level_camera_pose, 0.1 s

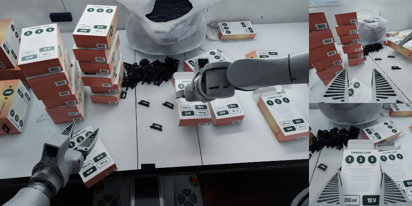R 146 688 563, -3 84 54, 100 1 5, 118. L -224 636 380, 15 41 90, 97 13 -22, 70. Camera 804, 0 79 61, 100 0 0
R537672391497584554600501505118 L444659345515541590597513478070

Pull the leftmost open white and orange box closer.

R536670389493584554599500513114 L447660348519541589596511475069
